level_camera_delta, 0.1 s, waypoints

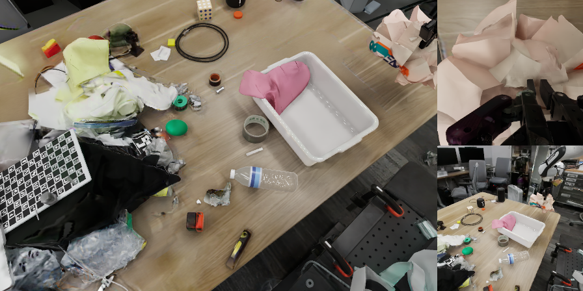R 607 603 640, 1 100 -3, -87 -1 -50, 9. Camera 826, 0 89 45, 100 0 0

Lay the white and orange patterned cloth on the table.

R503536522504499502492
